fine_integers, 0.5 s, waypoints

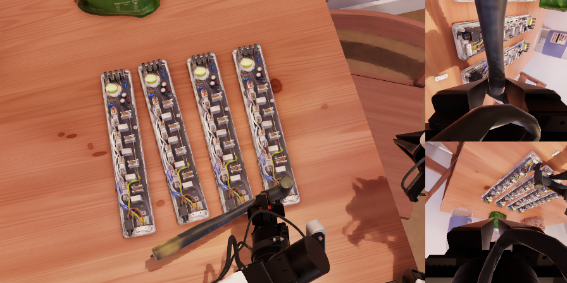R 240 -322 251, 58 41 -70, -57 82 1, 6. L 230 -113 90, 80 -20 -56, 57 2 82, 27. Camera 29 30 1113, 31 -7 -95, -23 -97 0
24024,-32162,25071,-7016,22627,3036,639,23033,-11325,8963,16478,15153,6531,2652

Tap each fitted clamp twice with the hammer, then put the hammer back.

24027,-32173,25074,-7016,22629,3033,652,26892,-6752,10498,14569,17300,4866,0
